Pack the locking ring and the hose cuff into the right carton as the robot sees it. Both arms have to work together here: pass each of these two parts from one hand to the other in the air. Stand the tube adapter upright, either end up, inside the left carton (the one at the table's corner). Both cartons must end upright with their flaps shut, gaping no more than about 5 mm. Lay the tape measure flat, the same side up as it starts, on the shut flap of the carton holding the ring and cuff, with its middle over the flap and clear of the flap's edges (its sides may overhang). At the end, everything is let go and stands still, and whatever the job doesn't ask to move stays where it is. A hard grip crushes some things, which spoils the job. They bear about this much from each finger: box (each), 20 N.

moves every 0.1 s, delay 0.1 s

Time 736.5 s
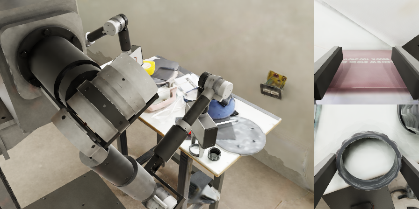C538 R534695435500600499532499405056e490662372 L473680510510599494455499411046e392652533

Re504501496 L497481502
L497482502
L497482502
L504490499
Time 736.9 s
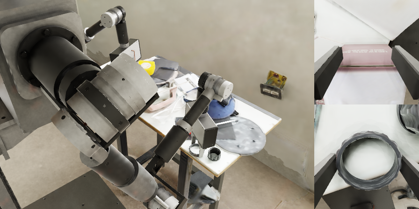C538 R534695435500600499532499405056e490662371 L471673511510599494455499411046e395651534

L511499495
L508502496502500506500e518495490
L503502499505500511500e526490490
L503501499510500519500
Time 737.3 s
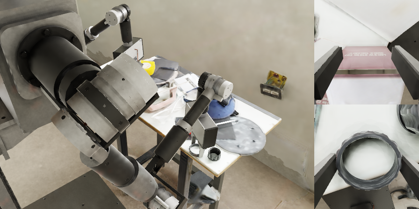C538 R534695435500600499532499405056e490662371 L473672510504600496456498410046e401648531

L502502499514500526500
L504501498514500528500
L504501498514500528500
L504501498514501527500
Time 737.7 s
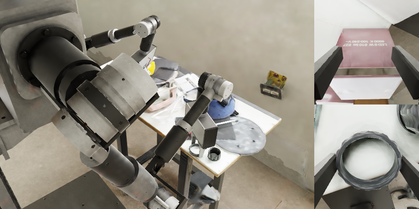C538 R534695435500600499532499405056e491662371 L473674510466593514456498410046e420637524

L503501498513501526500
L502499499510500518500
L502498499507500512500
L501499500503500506500
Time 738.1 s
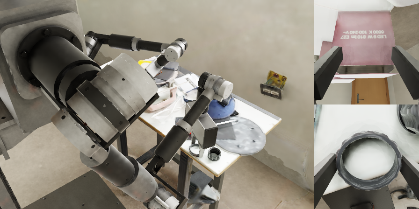C538 R534695435500600499532499405056e491662371 L474674510439574528456498410046e435625514

L501499500
hold
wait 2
L494500506
L489500511501499501500
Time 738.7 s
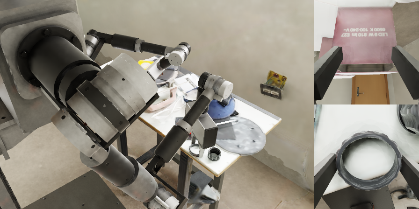C538 R534695435500600499532499405056e491662371 L474674510437571530456499410046e436623513

L490499510
L492500504
L496499502
L498498501
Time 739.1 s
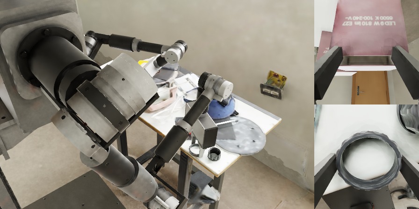C538 R534695435500600499532499405056e491662371 L470673513436571530457499410046e434625516

L496491502
L493485503
L491481505
L488478506
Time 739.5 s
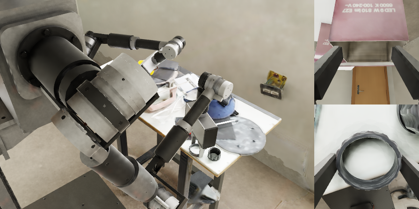C538 R534695435500600499532499405056e491662371 L468668514436570530457499410046e432627518

L481476510
L474475513
L469483515
L466491517
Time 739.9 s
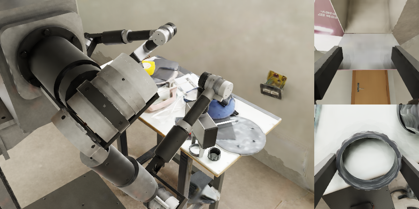C538 R534695435500600499532499405056e491662371 L459658519436570531456499410046e427631523

L472498514e479512519
L479502510e484507518
L489501506
L497500502
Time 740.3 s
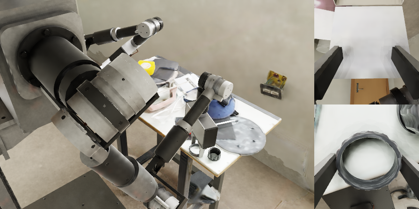C538 R534695435500600499532499405056e491662371 L448657524436571530457499410046e420636529

hold
hold
hold
R500491500 L506495497
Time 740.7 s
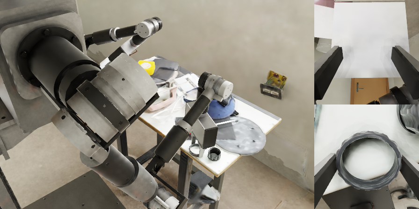C538 R534695435500600499532499405056e491662372 L448657524436570530457499410046e420636529

R500481500 L512491494
R500466503 L518487492500500499485
R499455505 L521484491499501498485e520478501
R497459510504500501490 L520486492494502492494e512480510
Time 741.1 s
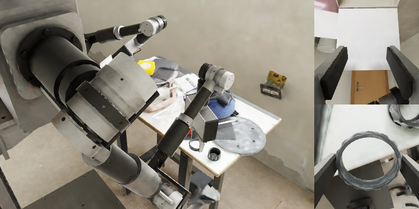C538 R534685435499600498532499405056e493660375 L453653521436571530457499410035e423633528

R495468513507499502490 L518488495490503486500
R491474517516498508490 L518489496486503482500
R490475522524497513490 L519490495483504479500
R487478524527497515490e487501500 L520489495483504478500e488492532
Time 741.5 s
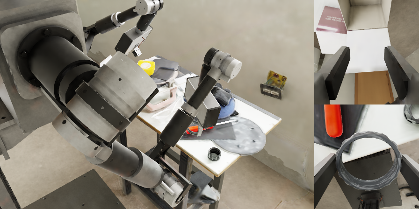C538 R531671442491598516534518408056e494658381 L462648518455587518452493413032e425628533

R484479528528497516490e484502499 L520489495482504478500e484492535
R484480528528497516490 L519487499483504478500
R483480530529496516490 L519488497482504477500
R482480530528496516490 L520489496482503477500
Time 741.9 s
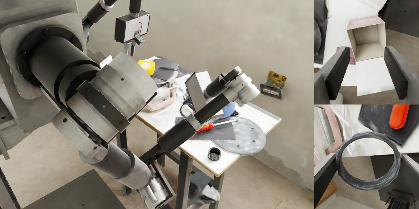C538 R524662454468578554529562427056e486658382 L471643516488599494443489419032e418627543

R482479530528497516490e481502497 L519490496482503478500
R482479530528497516490e484503493 L518489495482504478500
R483482527527496516490 L518489495482504478500
R483480528528496516490 L519490496482503478500
